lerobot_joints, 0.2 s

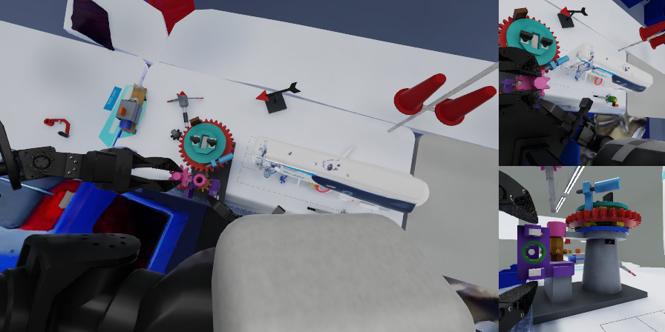R joints 17 -18 55 -95 -80 1 23, 179 196 95, 48 88 0, 0 0 -100, 88. L joints -12 146 -64 -143 44 -37 -20, 197 245 298, 19 -67 -72, -98 -16 -12, 18. Camera 149 58 863, 20 5 -98, 24 -97 0
{"right_j1.pos": 17.0, "right_j2.pos": -17.6, "right_j3.pos": 54.9, "right_j4.pos": -95.1, "right_j5.pos": -80.5, "right_j6.pos": 1.4, "right_j7.pos": 23.0, "right_grip.pos": 95, "left_j1.pos": -11.6, "left_j2.pos": 145.9, "left_j3.pos": -64.0, "left_j4.pos": -143.3, "left_j5.pos": 44.0, "left_j6.pos": -36.9, "left_j7.pos": -19.5, "left_grip.pos": 19}

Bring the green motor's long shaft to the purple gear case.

{"right_j1.pos": 17.0, "right_j2.pos": -17.6, "right_j3.pos": 54.9, "right_j4.pos": -95.1, "right_j5.pos": -80.5, "right_j6.pos": 1.4, "right_j7.pos": 23.0, "right_grip.pos": 95, "left_j1.pos": -6.1, "left_j2.pos": 146.2, "left_j3.pos": -60.0, "left_j4.pos": -144.2, "left_j5.pos": 51.3, "left_j6.pos": -35.6, "left_j7.pos": -19.0, "left_grip.pos": 3}
